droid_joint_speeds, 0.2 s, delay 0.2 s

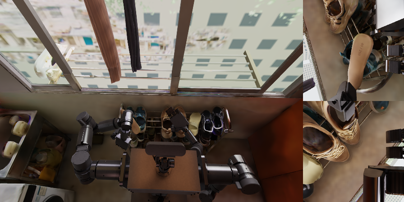R joints -118 112 -141 124 12 -15 104, 434 -93 230, 52 7 -85, -85 -12 -52, 72, tips -59 -51 145, -78 -132 144, -55 -152 142, -5 -90 65. L joints -156 -75 -23 108 -80 -127 -64, 313 271 200, 95 -12 -28, -30 -16 -94, 72, tips -59 72 136, -72 152 129, -50 178 130, -11 105 33. Camera -141 36 1354, 54 4 -84, 4 -100 -2

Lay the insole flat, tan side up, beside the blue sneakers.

[0.00, 0.00, 0.00, 0.00, 0.00, 0.00, 0.00, 0.40, 0.000, 0.000, 0.000, 0.000, 0.000, 0.000, 0.000, 0.000, 0.000, 0.000, 0.000, 0.000, 0.09, -0.64, 0.47, -0.61, 0.39, 0.23, -0.14, 0.42, 0.000, 0.000, 0.000, 0.000, 0.000, 0.000, 0.000, 0.000, 0.000, 0.000, 0.000, 0.000]
